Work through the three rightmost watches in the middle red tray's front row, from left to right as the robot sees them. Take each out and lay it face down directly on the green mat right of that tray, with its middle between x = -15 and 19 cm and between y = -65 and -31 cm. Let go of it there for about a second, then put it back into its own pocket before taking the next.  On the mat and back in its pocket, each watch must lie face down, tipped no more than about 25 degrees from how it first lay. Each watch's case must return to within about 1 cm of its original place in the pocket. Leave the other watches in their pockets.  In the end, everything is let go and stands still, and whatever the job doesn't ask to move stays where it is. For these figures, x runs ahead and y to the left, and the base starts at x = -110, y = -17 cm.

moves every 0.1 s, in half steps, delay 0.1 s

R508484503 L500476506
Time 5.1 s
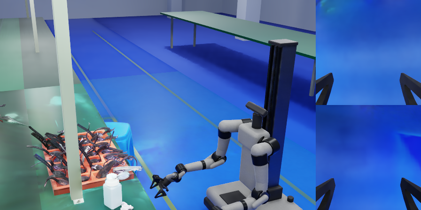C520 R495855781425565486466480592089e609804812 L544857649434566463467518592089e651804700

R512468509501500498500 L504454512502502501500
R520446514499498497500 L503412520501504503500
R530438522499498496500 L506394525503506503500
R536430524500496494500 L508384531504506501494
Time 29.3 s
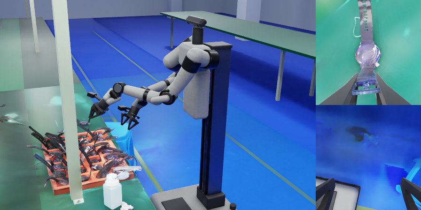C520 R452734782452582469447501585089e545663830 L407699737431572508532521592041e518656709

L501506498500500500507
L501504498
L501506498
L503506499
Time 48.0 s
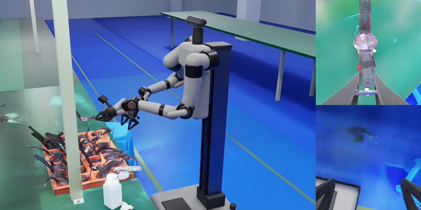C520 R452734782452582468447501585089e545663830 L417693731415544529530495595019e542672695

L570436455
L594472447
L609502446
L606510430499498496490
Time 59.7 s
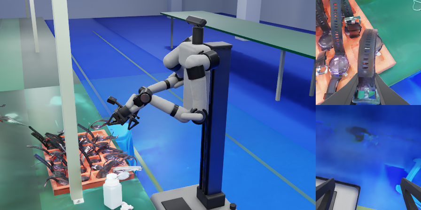C520 R452734782452582468447501584089e545663830 L437689695422562508511500599020e553673685

L456498573
L446490589499504502490
L445486593499504502490
L442486594499504502490e443488573
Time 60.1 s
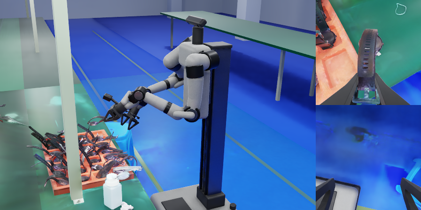C520 R452734782452582468447501584089e545663830 L429690711423563510514501599020e544672693

L440486595501504503490e445486580
L445496597504504501490
L450514597502506501490
L463534561
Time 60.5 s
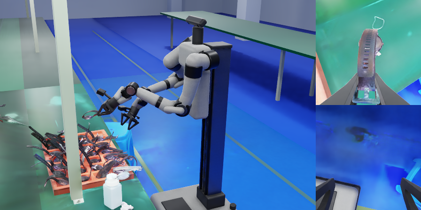C520 R452734782452582468447501584089e545663830 L419691730424563513518501598020e535670705

L473544533e490494533
L485544512e501502526
L495542509
L499530504
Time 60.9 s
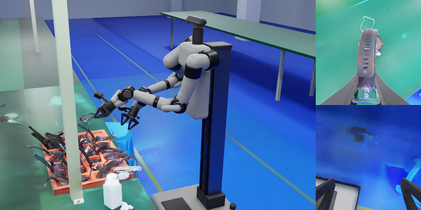C520 R452734782452582468447501585089e545663830 L415699734423562513518502598020e532668710

L497518501
L497512503
L497510501
L500506500502500501529e506502513
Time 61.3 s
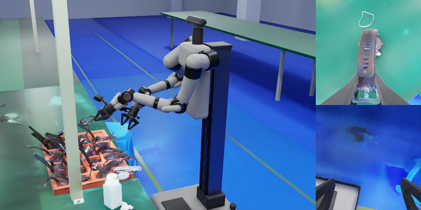C520 R452734782452582468447501585089e545663830 L415701735423562513518502598020e532668710

L500502500502500501529e506502513
L501502503502500501525
L499498502502500501507
hold
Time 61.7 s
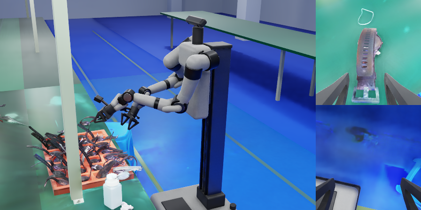C520 R452734782452582468447501585089e545663830 L415702735423563513518502598047e533669712

hold
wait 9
L500500500500500500460
L500498500500500500460
L500500500500500500466
